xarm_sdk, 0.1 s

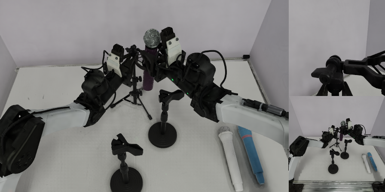R 460 -47 356, 81 58 6, -59 81 2, 56. L 526 13 269, 79 -59 17, -59 -80 -2, 22. Camera -125 -1 861, 63 -2 -78, -5 -100 0
right.set_servo_cartesian([460.4, -47.1, 356.0, 14.5, 86.5, 50.3])
right.set_gripper_position(508)
left.set_servo_cartesian([526.4, 13.1, 269.4, -5.5, -79.9, 149.0])
left.set_gripper_position(199)

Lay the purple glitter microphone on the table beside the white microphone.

right.set_servo_cartesian([462.4, -49.8, 356.8, 13.6, 86.1, 48.4])
right.set_gripper_position(511)
left.set_servo_cartesian([526.4, 13.1, 269.4, -5.0, -79.9, 148.6])
left.set_gripper_position(0)
